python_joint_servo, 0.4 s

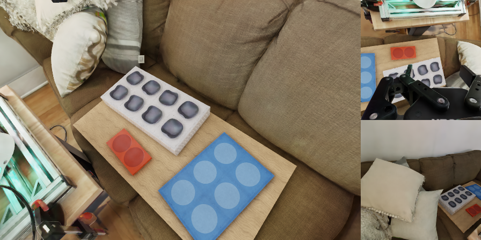R joints -3 -11 -20 -124 4 89 -18, 357 -122 761, -34 29 -89, 14 96 26, 87. Camera 278 -518 880, 30 42 -86, 70 -71 -11
arm.servo_j([-0.052, -0.194, -0.345, -2.162, 0.077, 1.550, -0.309])
arm.gripper.move(0.087)

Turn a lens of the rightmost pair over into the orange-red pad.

arm.servo_j([-0.095, 0.046, -0.398, -2.063, 0.233, 1.571, -0.232])
arm.gripper.move(0.088)
